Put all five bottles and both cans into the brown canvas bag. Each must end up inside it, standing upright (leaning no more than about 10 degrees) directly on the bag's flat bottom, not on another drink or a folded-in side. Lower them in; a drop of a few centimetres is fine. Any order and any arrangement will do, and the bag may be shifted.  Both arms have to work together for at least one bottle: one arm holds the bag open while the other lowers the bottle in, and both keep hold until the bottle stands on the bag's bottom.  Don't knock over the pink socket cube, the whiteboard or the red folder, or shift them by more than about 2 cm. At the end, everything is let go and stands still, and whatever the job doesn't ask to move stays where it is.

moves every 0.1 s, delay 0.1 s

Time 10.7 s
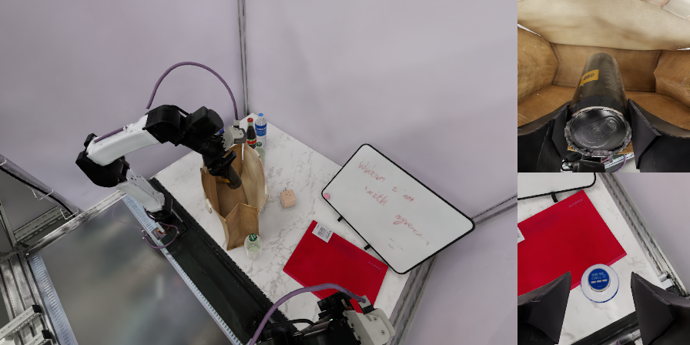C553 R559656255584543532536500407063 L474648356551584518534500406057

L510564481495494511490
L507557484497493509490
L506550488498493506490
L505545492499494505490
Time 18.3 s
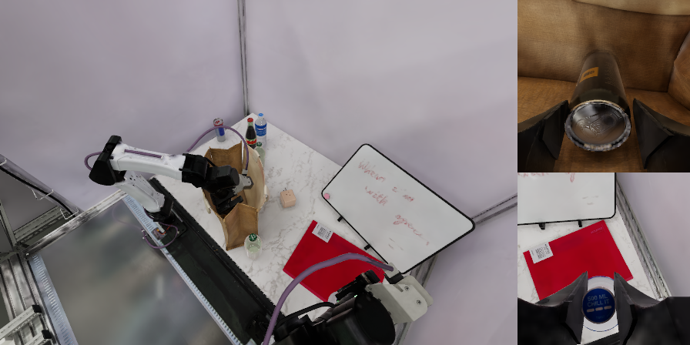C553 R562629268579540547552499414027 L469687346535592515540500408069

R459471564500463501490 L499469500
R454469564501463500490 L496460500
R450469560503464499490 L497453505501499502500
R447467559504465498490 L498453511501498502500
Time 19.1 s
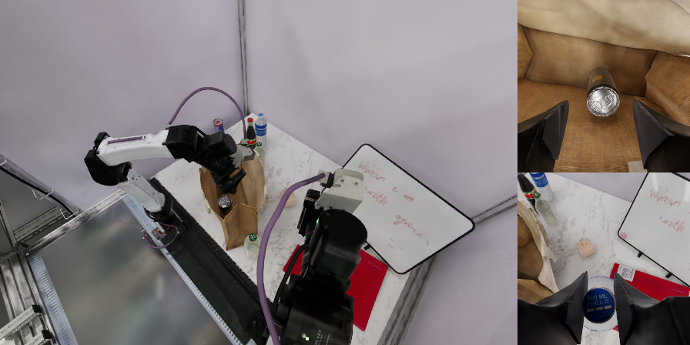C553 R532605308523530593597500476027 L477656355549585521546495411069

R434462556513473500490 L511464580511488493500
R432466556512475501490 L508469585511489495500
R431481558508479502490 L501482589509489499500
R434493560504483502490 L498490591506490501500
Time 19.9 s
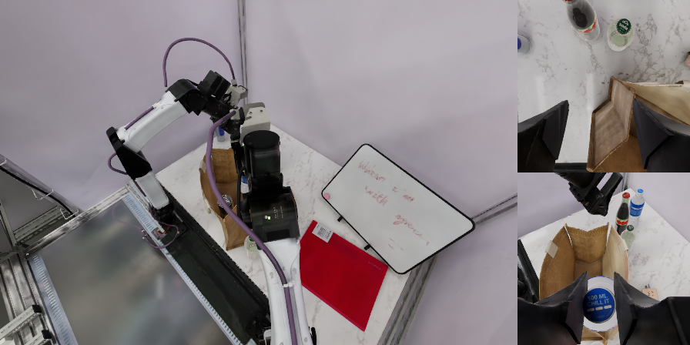C553 R490604345477527593597500524027 L474641410543576549573504432069

R466548552494504498490 L480537580495501502500
R467547551496506499490 L477539579495502501500
R468549549497507500490 L474540577496503499500
R468550548498508501490 L472541576498504497500
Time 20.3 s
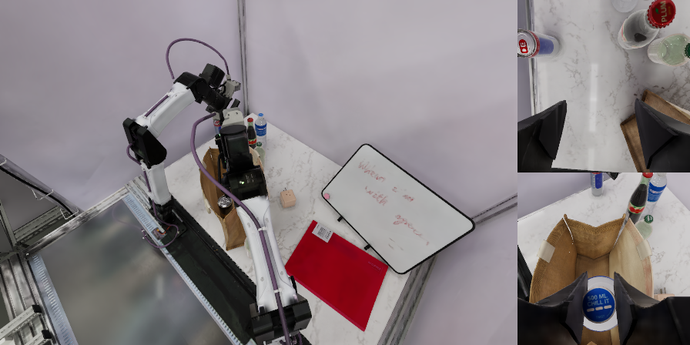C553 R478624362478539589597498525027 L463652435535581547578504437073

R471547542500508502490 L469541573500505496500
R475544537501509503490 L468541571502505495500
R480539529502509503490 L474538561503506495500
R484537523502508503490 L480536552504506495500
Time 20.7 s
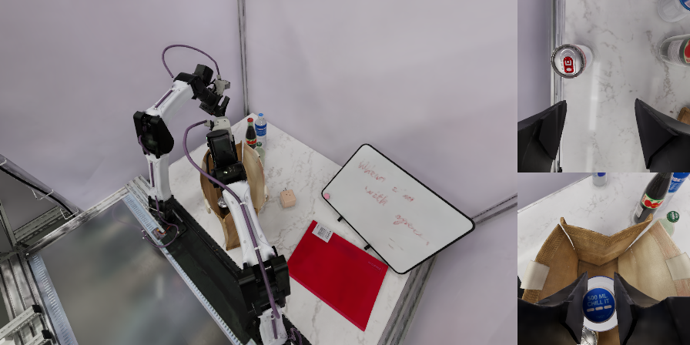C553 R468643376481544588598498522027 L449664457534582546580501440073

R488537516501507502490 L493530536504506495500
R490539511500507502490 L502524525504506495500
R494537505499506501490 L508517514503506496500
R496533500499505501490 L508517507500505497500
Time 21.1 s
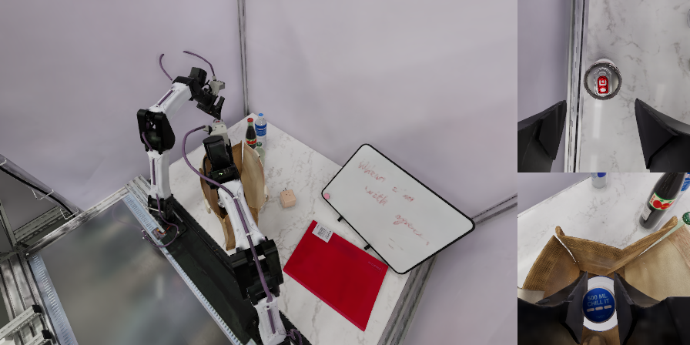C553 R464654382484542589598499518027 L444670467536579549579502439073

R498525497500504501490 L505518503498504498500
R499519496500504501490 L505518502497504498500
R499511496501504502490 L504519501497503498500
R499507495500503502490 L504519501497503498500
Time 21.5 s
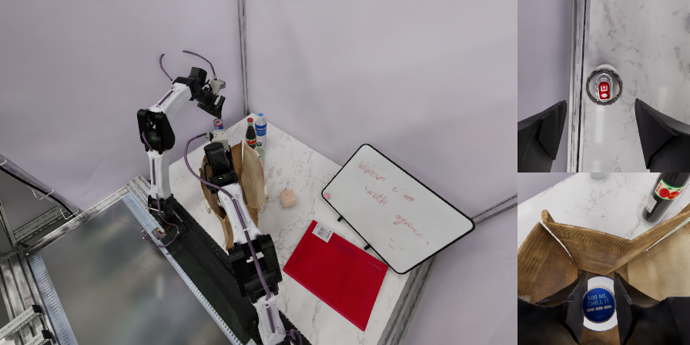C553 R464661383485543589599499517027 L445670468537578550578503437073

R499505494500503501490 L503518501497503498500
R499506493499503501490 L502513500497502499500
R500507492498503500490 L500506501
R500508492498503500490
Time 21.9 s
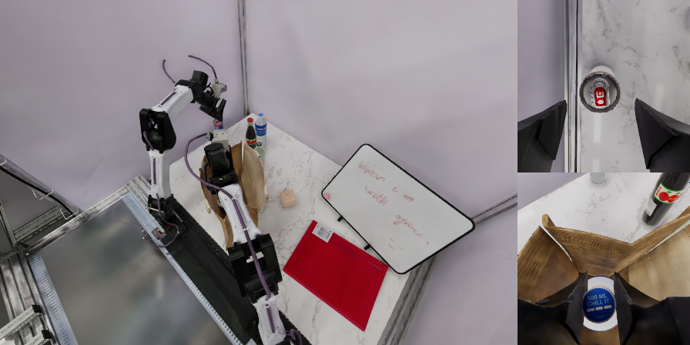C553 R464661384485541590599500516027 L446675468540579547576500435073

R500506492498502500490 L499497500
R500501494 L499497500
R501493496 L500497500
R502489498 L500497500
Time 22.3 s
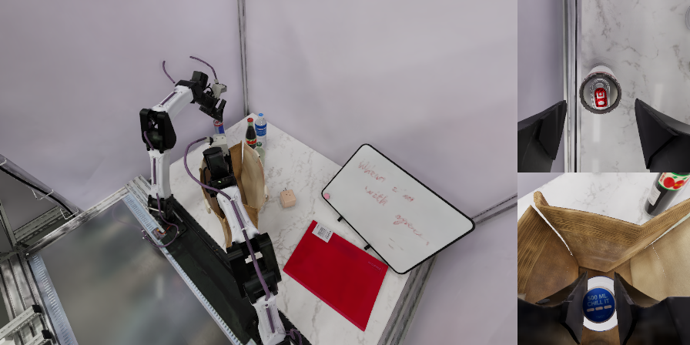C553 R463666382487544589599500515027 L446676469540579546576500435073

R502489498 L499497500
R502489498 L500497500
R501489498 L500497500
R501490498 L500497500
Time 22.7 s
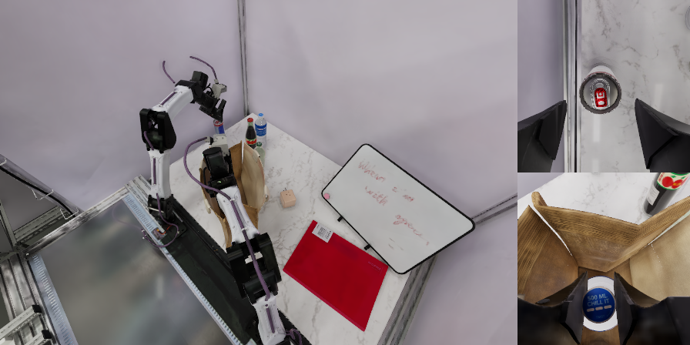C553 R463665382487544589599500514027 L446676469540579546576500435073

R501493499 L500497500
R501497499 L500497500
R500502500 L499497500
R500505501 L499497500
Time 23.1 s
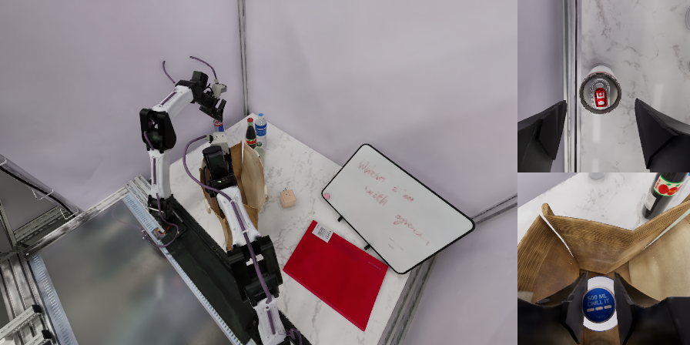C553 R464662382487542590599500514027 L446676469540579546576500435073

R500505501 L500497500
R500505501 L499497500
R500505501 L500497500
R500505500 L500498499
R500504501 L499499499
R500504501
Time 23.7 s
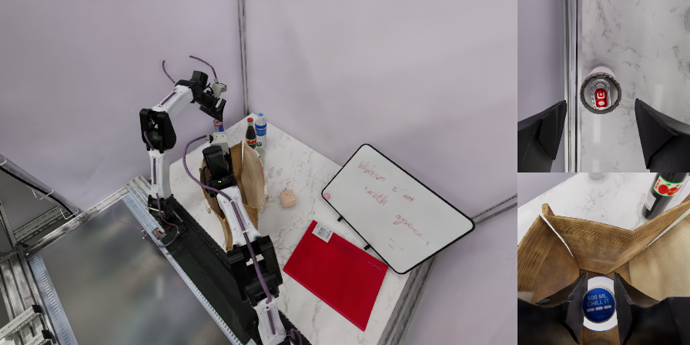C553 R464662382487542590599500514027 L446675469540579547576500435073

R500504501
R498507503 L500504500
R495509505 L500509501
R490511512 L502520503
R486514519 L504531505
R483516523 L506541507
R482514522 L508544510
R487511514 L508538512
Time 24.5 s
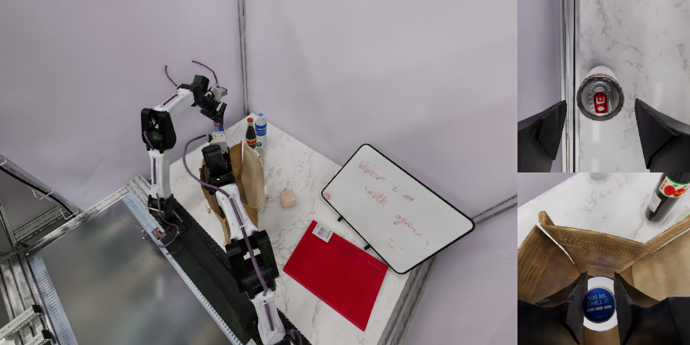C553 R461666386487542590599500515027 L446681469540579546576499435073

R491507509 L507535511
R495502506 L505529508
R496499506 L505523504
R496499506 L504519503
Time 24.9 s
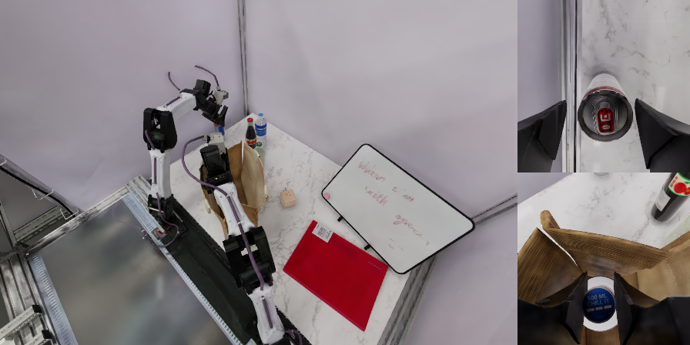C553 R459668387486544589599500515027 L447686472540578548576500435073

R496499506 L504519501
R496499506 L503520500
R496499506 L503520499498499501460
R496499505 L503519499498499501460
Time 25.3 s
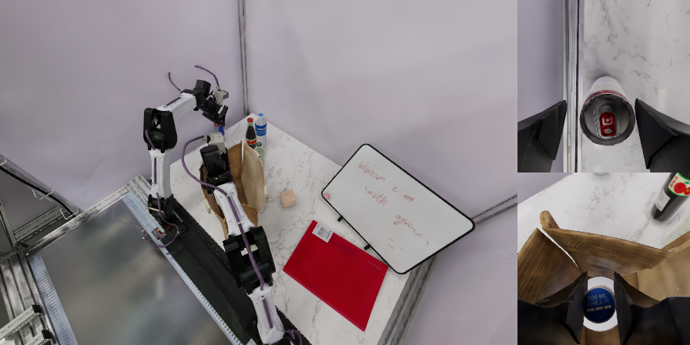C553 R459668387487543589599500515027 L447687472540578549576501435068

R497499504 L503513499498500500460
R498498502 L501510499498499500460
R499497502 L499510497497499500460
R500497502 L500510497497500500460
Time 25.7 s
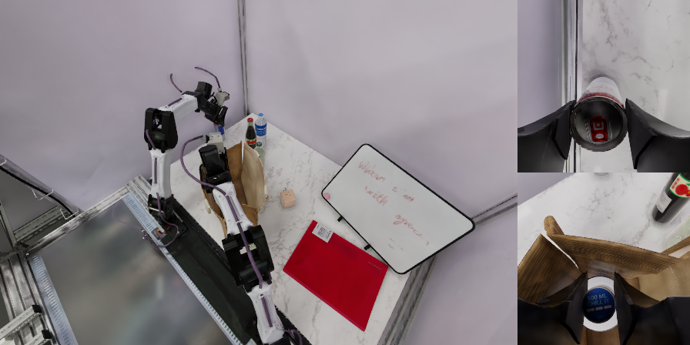C553 R459669388487543589599500515027 L448688473540577549577501436053

R500498501 L499506497497500501490
L499502496497500501490
L499492496497500501490
L499482496497500501490
L499470496497500501490
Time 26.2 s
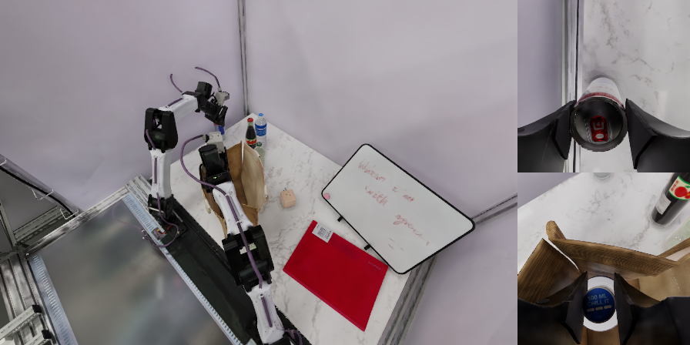C553 R458668389487543590599500514027 L448688473540577550577501436053

L498458495
L498449494
L499439495
L500438499505501498490
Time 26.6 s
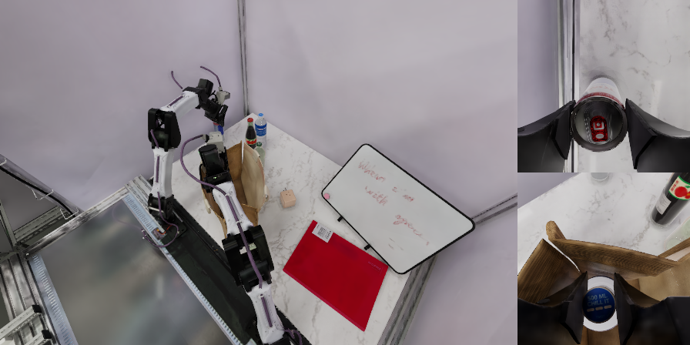C553 R458668389487542590599500514027 L448687472538582543577498436053

L501441500507501498490
L501453499506501498490
L501462498506501498490
L501466499506501498490
